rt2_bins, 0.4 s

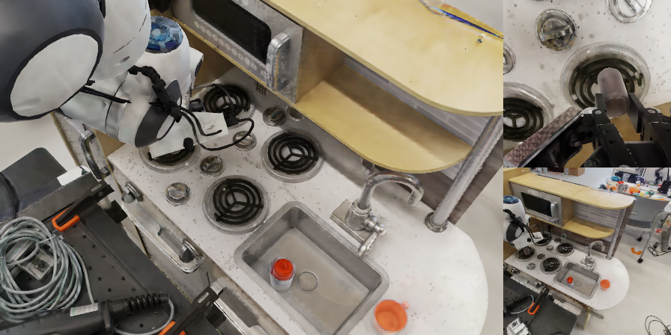R 534 212 99, 8 23 -97, -94 33 0, 28. Camera 238 -348 898, 37 41 -83, 74 -67 0

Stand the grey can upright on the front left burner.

0 130 142 119 128 128 136 255
